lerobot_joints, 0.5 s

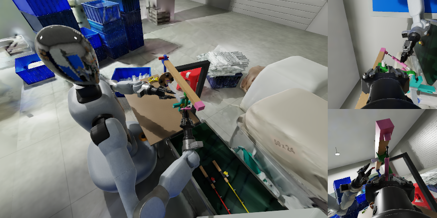R joints -54 16 -7 99 100 12 -58, 454 -185 666, 41 86 32, 87 -27 -40, 14. L joints 43 -49 9 -129 31 -1 10, 422 -97 739, 49 -85 20, -4 -24 -97, 29. Camera 75 -585 1304, 32 57 -76, 87 -49 0
{"right_j1.pos": -53.8, "right_j2.pos": 16.1, "right_j3.pos": -6.8, "right_j4.pos": 98.8, "right_j5.pos": 100.0, "right_j6.pos": 12.5, "right_j7.pos": -58.1, "right_grip.pos": 14, "left_j1.pos": 42.7, "left_j2.pos": -48.9, "left_j3.pos": 9.4, "left_j4.pos": -129.1, "left_j5.pos": 30.6, "left_j6.pos": -1.1, "left_j7.pos": 10.0, "left_grip.pos": 29}

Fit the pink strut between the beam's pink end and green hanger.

{"right_j1.pos": -53.6, "right_j2.pos": 15.8, "right_j3.pos": -6.1, "right_j4.pos": 98.5, "right_j5.pos": 100.0, "right_j6.pos": 12.8, "right_j7.pos": -58.4, "right_grip.pos": 0, "left_j1.pos": 42.7, "left_j2.pos": -48.9, "left_j3.pos": 9.4, "left_j4.pos": -129.1, "left_j5.pos": 30.6, "left_j6.pos": -1.1, "left_j7.pos": 10.0, "left_grip.pos": 30}
